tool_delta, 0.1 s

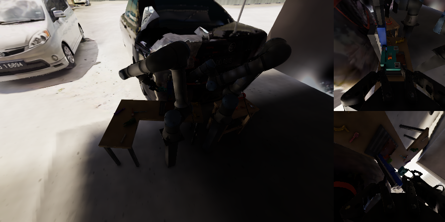R 140 636 985, -71 70 12, -59 -49 -63, 50. L -93 699 983, 70 71 -1, -1 0 -100, 46. Camera 1448, 0 71 70, 100 0 0

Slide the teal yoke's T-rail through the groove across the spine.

R500500500500500500501 L501500503500500500460
